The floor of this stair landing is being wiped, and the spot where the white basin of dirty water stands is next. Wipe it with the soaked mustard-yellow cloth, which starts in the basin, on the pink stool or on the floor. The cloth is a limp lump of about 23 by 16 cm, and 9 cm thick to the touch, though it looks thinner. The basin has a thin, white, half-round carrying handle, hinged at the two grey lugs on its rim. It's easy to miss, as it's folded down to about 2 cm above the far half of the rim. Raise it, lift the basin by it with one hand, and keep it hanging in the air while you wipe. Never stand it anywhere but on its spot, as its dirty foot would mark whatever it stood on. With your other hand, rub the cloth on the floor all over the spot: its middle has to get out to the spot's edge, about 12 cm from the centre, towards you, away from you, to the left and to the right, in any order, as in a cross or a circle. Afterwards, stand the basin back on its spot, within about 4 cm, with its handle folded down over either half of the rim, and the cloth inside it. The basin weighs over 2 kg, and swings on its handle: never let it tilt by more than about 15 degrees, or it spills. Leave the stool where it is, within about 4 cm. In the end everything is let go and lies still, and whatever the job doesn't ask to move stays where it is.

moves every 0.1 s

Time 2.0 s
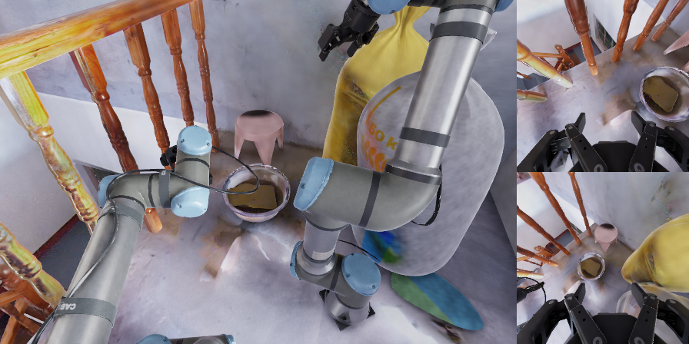C541 R551570449479588543592502540087 L443662401473592530575500567088

L505501501
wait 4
L501500503
L503499512500497500500
L507499526500494498500
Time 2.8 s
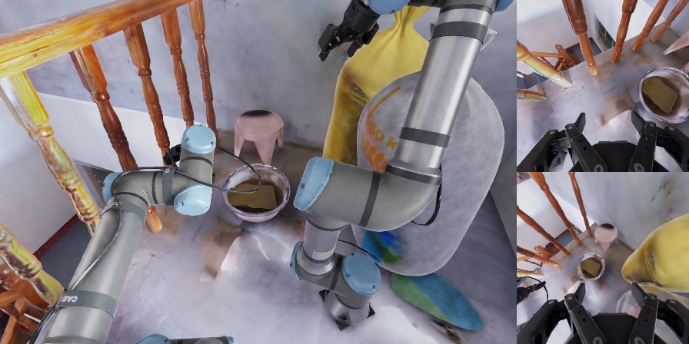C541 R551570449479588543592502540087 L444663403473592530574500567088

L511499541499491497500
L516504554498489496500
L522509565498487497500
L528518573498485497500
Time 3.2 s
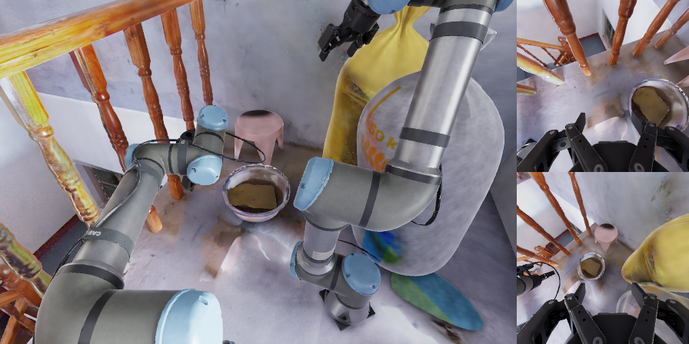C541 R551570449479588543592502540087 L451664424473593524562498578088

L534527577498483497500
L539539580498482497500
L544549579498482498500
L548559575498483499500
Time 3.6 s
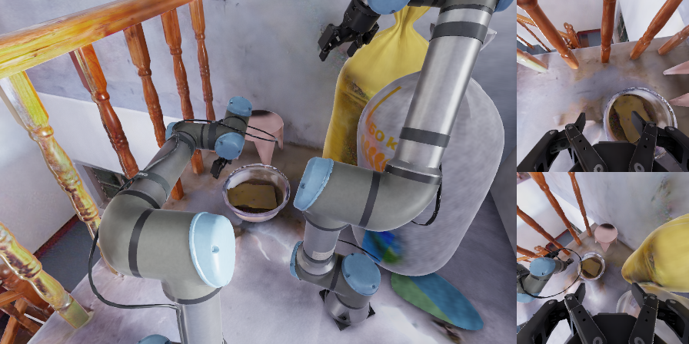C541 R551570449479588543592502540087 L463676450472594516545498589088

L550566567499483500500
L550571558499484501500
L547571548499485501500
L543567538499487502500
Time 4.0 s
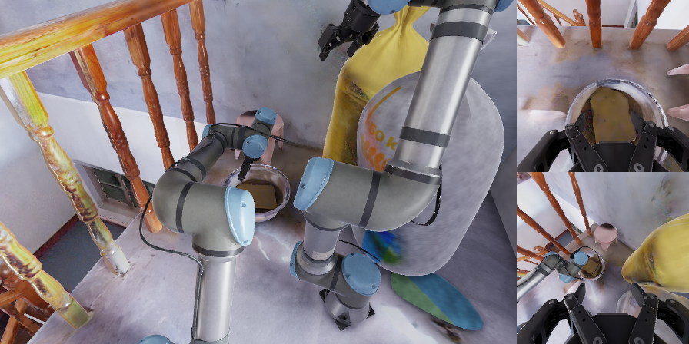C541 R551570449479588543592502540087 L483703474468594508524500597088

L536559528500489502500
L527546519500492501500
L516529511500495500500
L507513505
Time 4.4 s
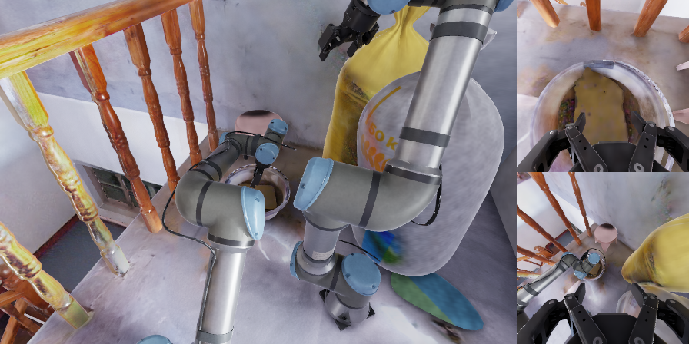C541 R551570449479588543592502540087 L492718481466594505514500599088

L503504501
hold
hold
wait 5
L500497499500500500460
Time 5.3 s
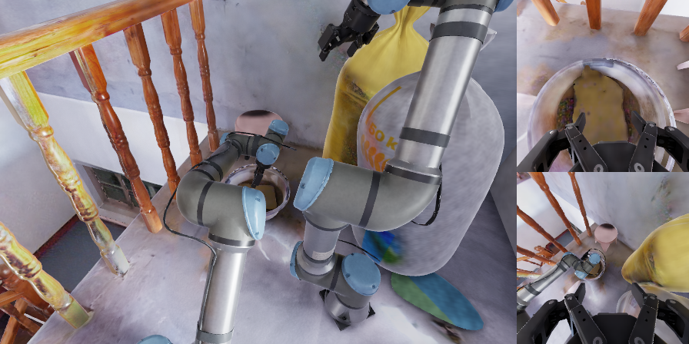C541 R551570449479588543592502540087 L493719481466594505514500599087

L499493497500500500460
L499491497500500500460
L499494498500500500461
L500501499500500500476
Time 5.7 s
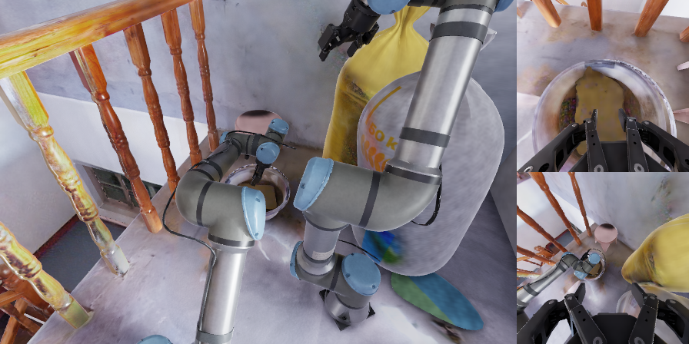C541 R551570449479588543592502540087 L492718480466594504514500599038

L500503500500500500487
L500505500
L500506500
L500506500
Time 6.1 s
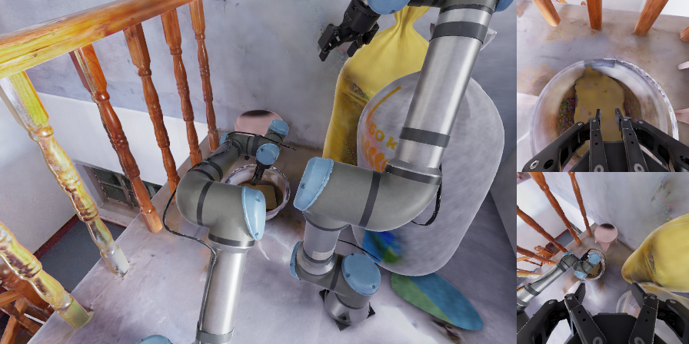C541 R551570449479588543592502540087 L492719481466594505514500599032

L500506500
L500506500
L500507500
L500507499
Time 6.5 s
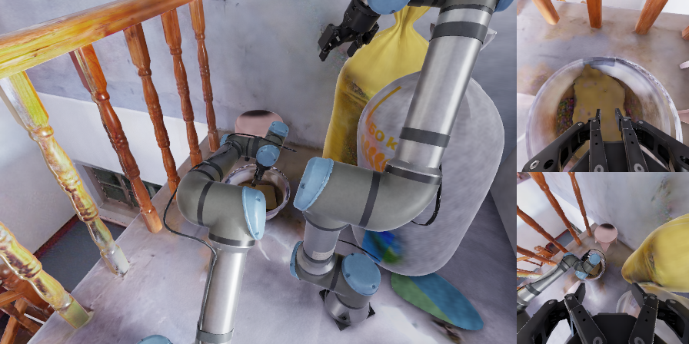C541 R551570449479588543592502540087 L492721481466594505514500599032

L500507499
L499506499
L499506500
L499507500
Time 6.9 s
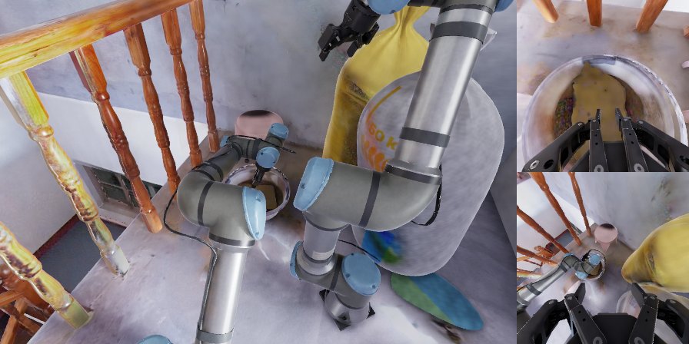C541 R551570449479588543592502540087 L492723481466594505514500599032

L500507500
L500508499
L499508498
L499509498
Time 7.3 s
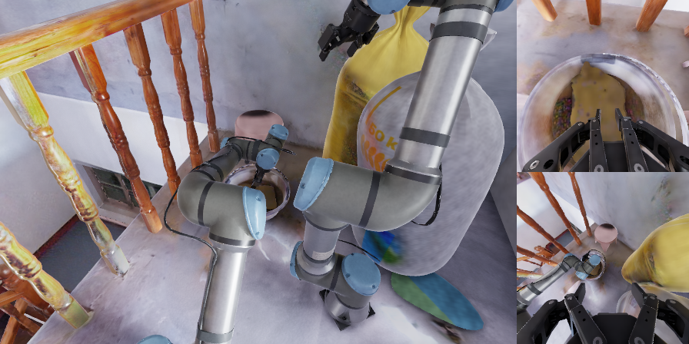C541 R551570449479588543592502540087 L492724481466594505514500599032

L500500500
L500500500
L500499500
hold
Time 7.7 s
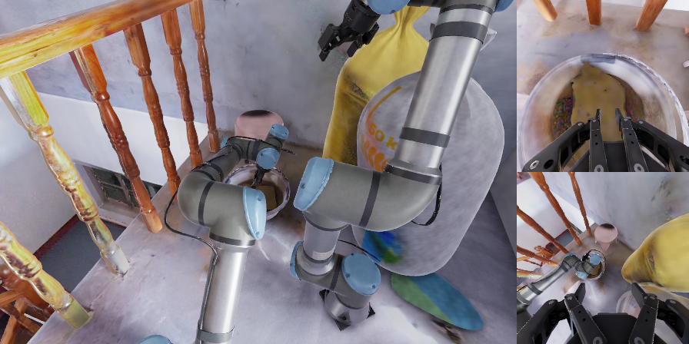C541 R551570449479588543592502540087 L493724481466594505514500599032

L499501500501500500509
L499502500501500500509
L499502499501500500518
L499501499500500500510
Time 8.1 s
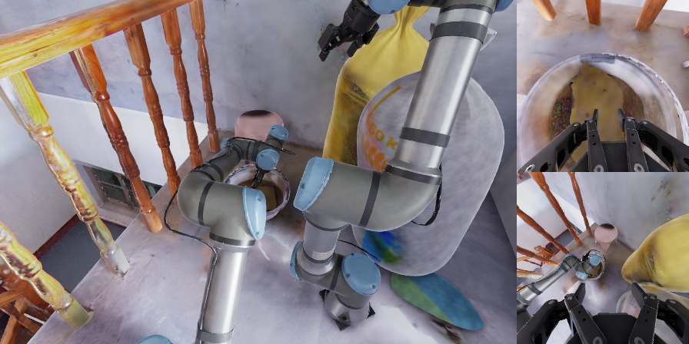C541 R551570449479588543592502540087 L492725481466594506514499599046

L499502499499500500518
L499503499499500500509
L499504500500500500518
L498506499500500500510
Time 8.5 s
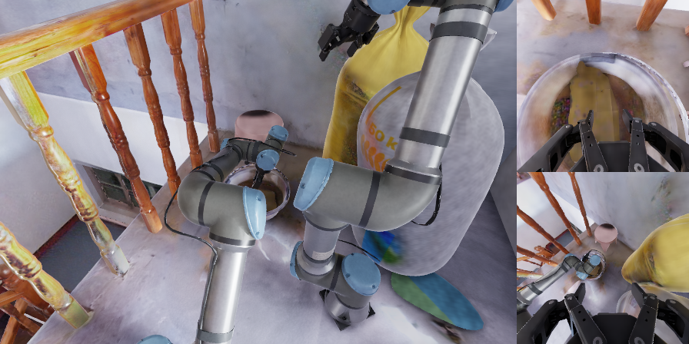C541 R551570449479588543592502540087 L492725481466594506514499599064

L498507499500500500518
L498507499499500500510
L498508499499500500518
L497508499499500500510
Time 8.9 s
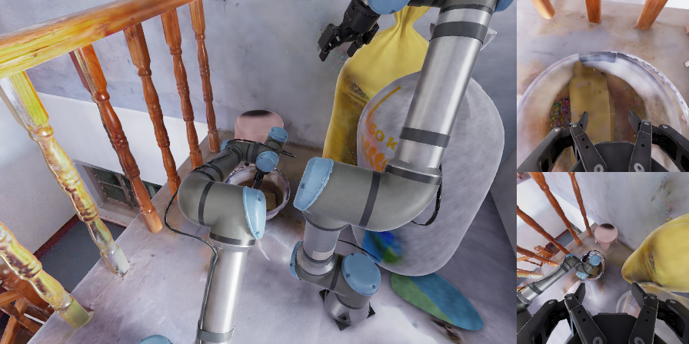C541 R551570449479588543592502540087 L492727481466594506514499599083

L498493499500500500508
L499478499
L499477497
L500485497
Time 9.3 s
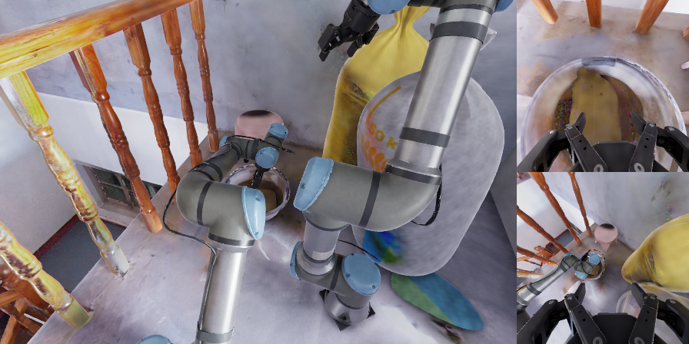C541 R551570449479588543592502540087 L491722481466594505514500599088

L500494495
L500495496
L500495496
L500496497
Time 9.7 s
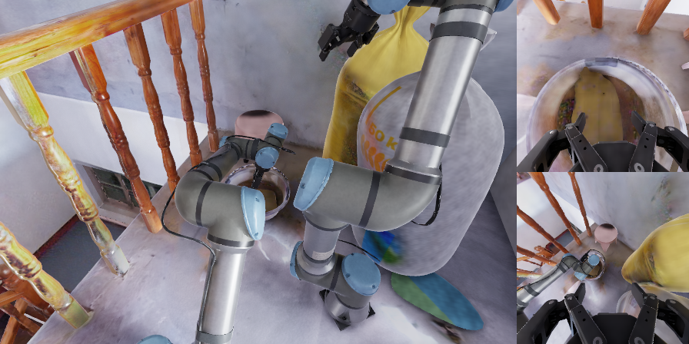C541 R551570449479588543592502540087 L491721479466594505514500599088

L500496497
L500496497
L500496497
L500496497
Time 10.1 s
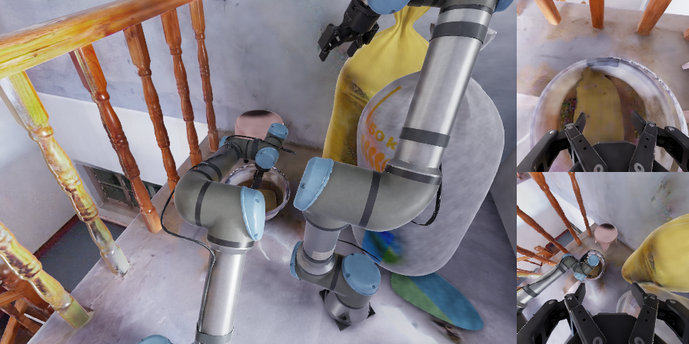C541 R551570449479588543592502540087 L492721478466594505514500599088

L500497498
L500497498
L500497498
L500496497
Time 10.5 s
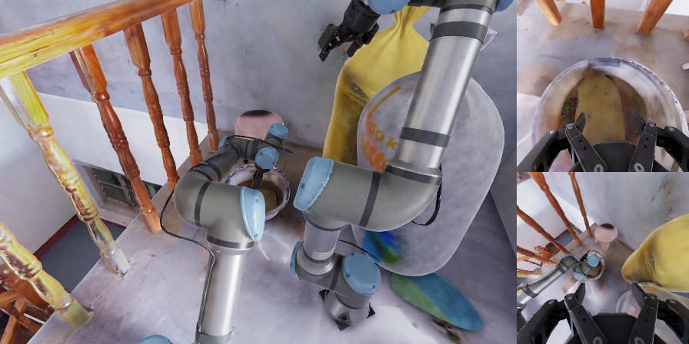C541 R551570449479588543592502540087 L492720478466594505514500599088

L501496497
L501496497
L500496497
L500497498
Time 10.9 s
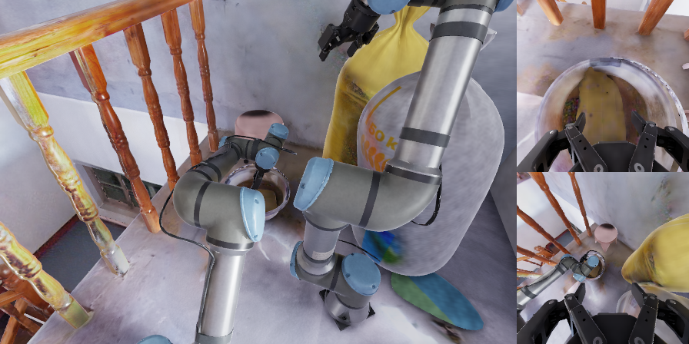C541 R551570449479588543592502540087 L492720477466594505514500599088

L500497499
L500498499
L500498500
L500498500
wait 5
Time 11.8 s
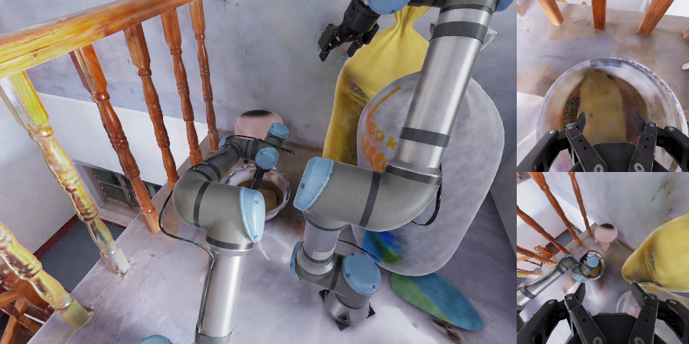C541 R551570449479588543592502540087 L492719476466594505514499599088

L500500499500500500460
L500500498500500500460
L499501497500500500460
L499501497501500500476
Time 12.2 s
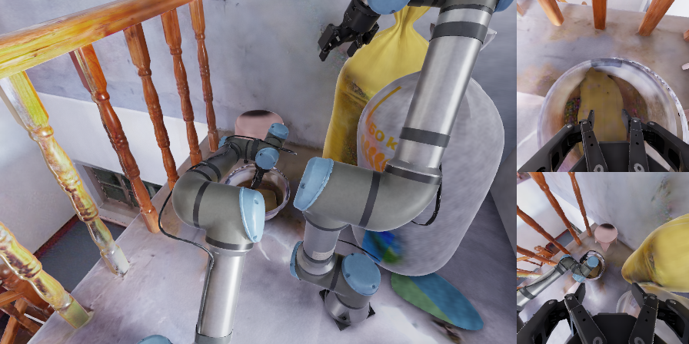C541 R551570449479588543592502540087 L492719476466594506514499599051

L499501497501500500490
L500501497
L500501497
L500501497
